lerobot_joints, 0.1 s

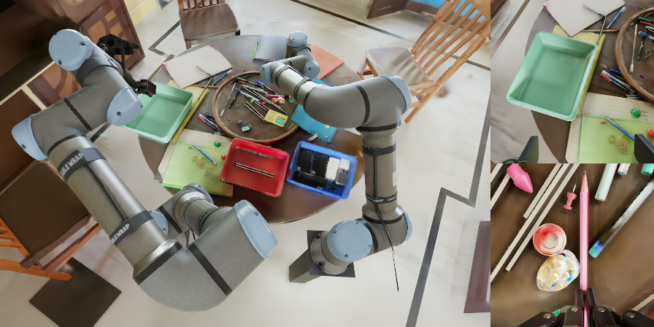R joints -68 -133 -74 -64 90 -67, 736 -159 17, 0 0 -100, 100 -2 0, 6. L joints -45 -52 -111 -86 71 42, 366 361 393, 46 0 -89, -1 -100 -1, 87. Camera -200 7 1017, 48 2 -88, 5 -100 1
{"right_j1.pos": -68.2, "right_j2.pos": -132.8, "right_j3.pos": -73.8, "right_j4.pos": -63.8, "right_j5.pos": 89.9, "right_j6.pos": -67.4, "right_grip.pos": 7, "left_j1.pos": -44.6, "left_j2.pos": -52.3, "left_j3.pos": -111.3, "left_j4.pos": -86.3, "left_j5.pos": 70.9, "left_j6.pos": 42.3, "left_grip.pos": 99}

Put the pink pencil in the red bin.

{"right_j1.pos": -68.1, "right_j2.pos": -129.7, "right_j3.pos": -71.4, "right_j4.pos": -69.0, "right_j5.pos": 89.9, "right_j6.pos": -67.2, "right_grip.pos": 0, "left_j1.pos": -44.6, "left_j2.pos": -52.3, "left_j3.pos": -111.3, "left_j4.pos": -86.3, "left_j5.pos": 70.9, "left_j6.pos": 42.3, "left_grip.pos": 100}
